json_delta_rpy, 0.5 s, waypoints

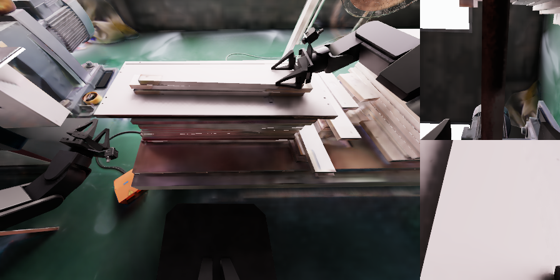R 660 -206 295, 5 90 -42, 100 -5 1, 81. L 487 403 224, 99 -14 1, 0 0 -100, 52. Base. Camera 222 26 588, 51 1 -86, 1 -100 -1

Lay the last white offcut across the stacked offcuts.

{"right": {"position": {"x": -0.2, "y": 4.0, "z": 0.7}, "rotation": {"roll": 0.0, "pitch": 0.0, "yaw": 0.4}, "grip": 1.00}, "left": {"position": {"x": 0.0, "y": -0.1, "z": -0.2}}}
